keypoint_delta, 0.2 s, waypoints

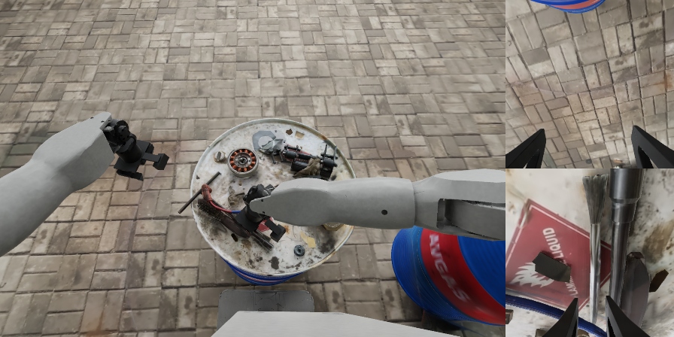R -13 796 217, -14 99 3, -64 -7 -77, 22. L -353 711 360, 0 100 0, -24 0 -97, 69. Base. Head 0 64. Camera 837, -1 89 45, 100 1 0

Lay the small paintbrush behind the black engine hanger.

R499499501502500503497499497 L500500500499500496501500504 B500500500
